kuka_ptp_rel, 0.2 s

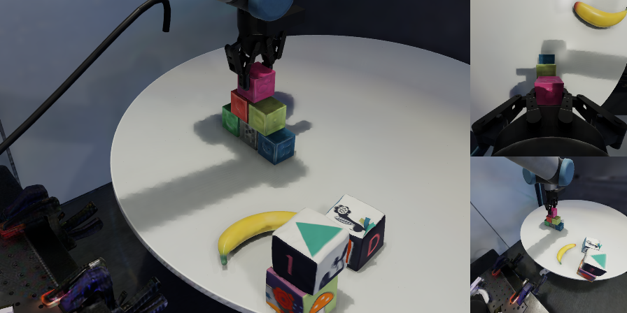R joints -184 -58 87 -118 -90 86, 676 88 158, 0 0 -100, -100 0 0, 45. Camera 40 -646 719, 49 62 -62, 78 -62 0

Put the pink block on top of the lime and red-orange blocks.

PTP_REL {A1 -0.01, A2 0.43, A3 0.33, A4 -0.74, A5 0.00, A6 0.00}
GRIP(5.3)
